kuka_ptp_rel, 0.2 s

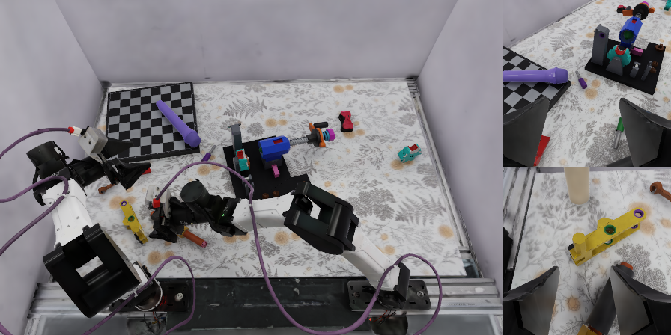R joints 69 132 87 29 -20 -4, 173 301 88, 0 96 -27, 100 0 -2, 55. L joints 37 73 51 -29 83 50, 300 323 235, 65 -75 -9, -75 -66 1, 80. Camera -181 24 963, 51 2 -86, 0 -100 -2

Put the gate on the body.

R: PTP_REL {A1 0.09, A2 0.09, A3 0.28, A4 -0.11, A5 0.15, A6 -0.01}
R: GRIP(55.8)
